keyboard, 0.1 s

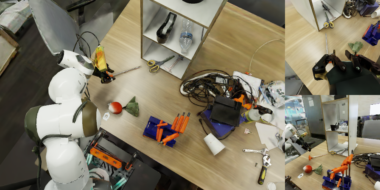R -167 1194 434, 60 80 4, 22 -12 -97, 42. Camera 1345, 1 97 26, 100 -1 0

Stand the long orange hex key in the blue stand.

> a6 f18 w4 i1 q1 l1
